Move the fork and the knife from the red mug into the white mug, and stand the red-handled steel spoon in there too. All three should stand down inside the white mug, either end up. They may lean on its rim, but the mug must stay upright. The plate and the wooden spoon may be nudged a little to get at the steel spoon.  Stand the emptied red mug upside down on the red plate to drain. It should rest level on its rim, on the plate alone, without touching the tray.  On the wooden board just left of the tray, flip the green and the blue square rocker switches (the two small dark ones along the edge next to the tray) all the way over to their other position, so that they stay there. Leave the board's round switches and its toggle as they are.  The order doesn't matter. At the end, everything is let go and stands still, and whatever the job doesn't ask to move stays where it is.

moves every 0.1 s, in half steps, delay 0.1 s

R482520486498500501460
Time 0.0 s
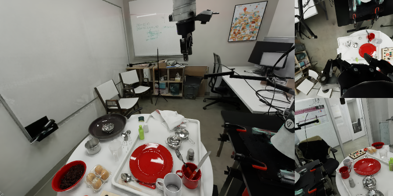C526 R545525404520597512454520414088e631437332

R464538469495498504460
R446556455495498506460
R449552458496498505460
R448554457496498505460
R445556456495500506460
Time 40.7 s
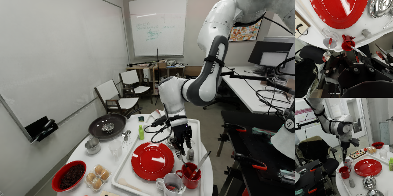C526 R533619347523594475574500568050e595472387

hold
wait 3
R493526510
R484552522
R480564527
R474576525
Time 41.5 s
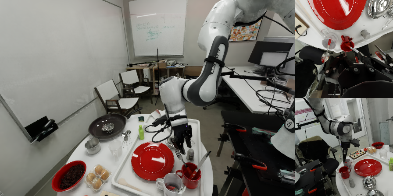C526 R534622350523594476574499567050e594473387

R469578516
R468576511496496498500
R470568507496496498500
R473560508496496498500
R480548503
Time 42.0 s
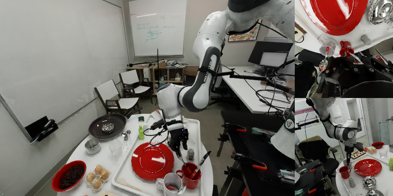C526 R530631353523594475574500567050e590480390

R484542505
R485540504
R488540504
R488540504
R488542504
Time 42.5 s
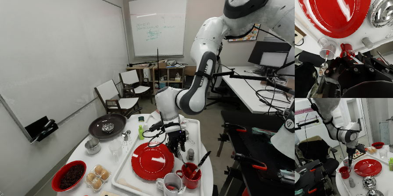C526 R529634354523594475574500567050e588484391

R488540504
R491534502
R492530499
R493526498
R496524498
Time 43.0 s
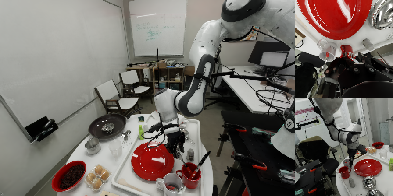C526 R528636355522594474575500567050e587486391

R496524498
R498522497
R499516498
R500508500
hold
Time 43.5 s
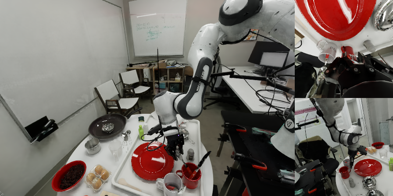C526 R527639354523594474573501568050e586489391

R502496503
R502494503
R503494500
R503494500
R502494499
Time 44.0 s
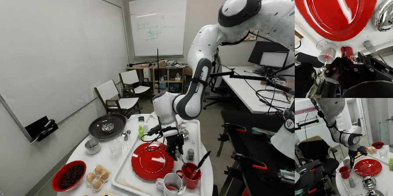C526 R527640355524594474573500568050e585490391

R502494499
R502494499
R502494499
R503494500
R503494500
R504496502
R504496502
R504498499
R504498499
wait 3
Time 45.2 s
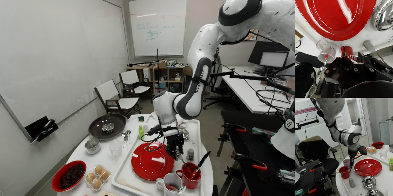C526 R527639355524594475573500569050e585489391

hold
hold
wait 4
R498500497501500502460
R498500497501500502460
R496500498501500502460
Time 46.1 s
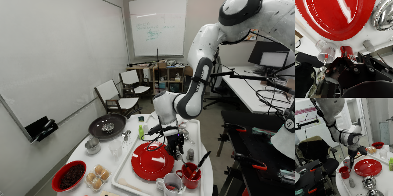C526 R528639355524594475573500568042e586489391

R497500500501500502463
R496500501501500502473
R496500501501500502476
R497500500501500502476
R497500500501500502476
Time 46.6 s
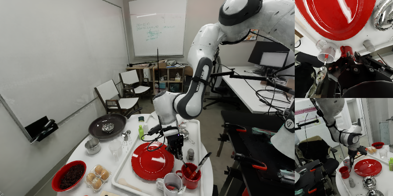C526 R528639355524594475573500568024e586489391

hold
hold
hold
hold
R503488498506500505490
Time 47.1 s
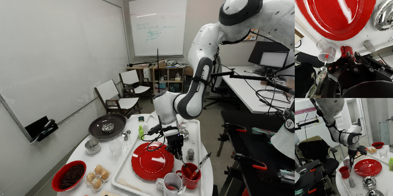C526 R527639355523594475573500568024e586488391

R505476494513500510490
R506460495516500515490
R507448500520500517490
R501434514522500516490
R495424526524500515490
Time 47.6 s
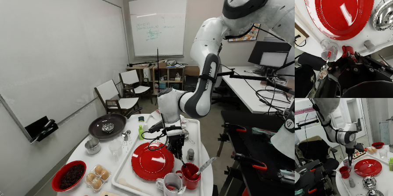C526 R526634353515597481573502568024e587482388

R493416530524506512490
R494410529524512509490
R506406518524524505490
R517404510526536501490
R524406499527544500490
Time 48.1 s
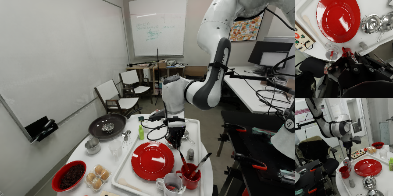C526 R524619357507600495579498561024e591465377

R525406494526550498490
R523412488528552497490
R518416484528554497490
R517422482528554494490
R514424482528554494490
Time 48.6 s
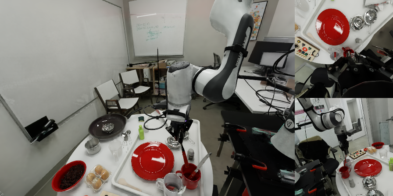C526 R526604354507600507594492532024e596452362

R509430478528554494490
R505434476528554494490
R500444470528554494490
R494454465525554494490
R482464459525554494490
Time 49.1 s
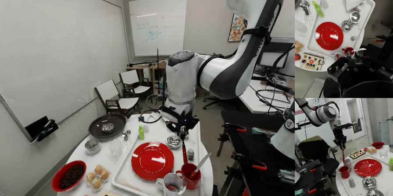C526 R527594348512597521599488498024e598446349

R474474455524556495490
R467482450522556493490
R464490445520556493490
R460500443518558491490
R458506441518558491490
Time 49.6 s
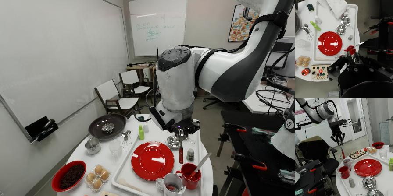C526 R523588340519593532593493464024e594447344

R456512441517558490490
R454514439517558490490
R453514438517558490490
R450514437517558490490
R453522440516556488490
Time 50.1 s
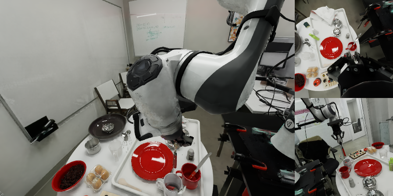C526 R515588329529588536576501435024e582454343

R458528447513550488490
R468530461509538488490
R482538476505526486490
R492542489500516487490
R498540494499512488490
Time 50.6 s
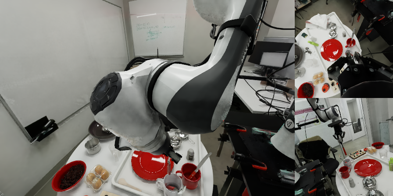C526 R509590323536586536562506422024e573462341

R500536497499508488490
R500532497499506488490
R499530496500504490490
R498530497500504490490
R498532497501504492490
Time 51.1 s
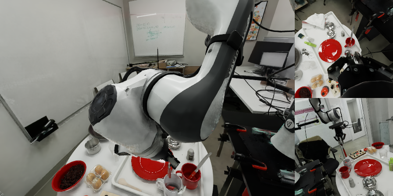C526 R509595322539585534560505420024e570465341

R497528500501504492490
R497522500500502493490
R497518502500502493490
R497514502500502493490
R497512502500502493490
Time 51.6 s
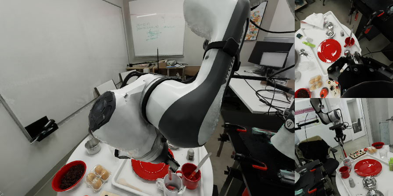C526 R509597322540585534559505419024e568467341

R497512502500502493490
R498512501500502493490
R500510500500500493490
R500504500
hold
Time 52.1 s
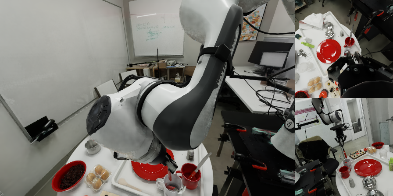C526 R509599322543584533558503418024e567469342

R500496500
R501494502
R501494502
R502496503
R504496502
